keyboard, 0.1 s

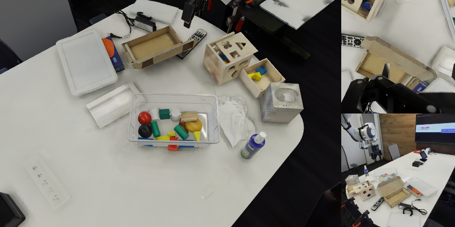R 76 582 645, -9 99 5, -50 0 -87, 88. Camera 941, 0 89 46, 100 0 0

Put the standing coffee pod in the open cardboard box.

> a5 f17 s18 k1 e7 j1
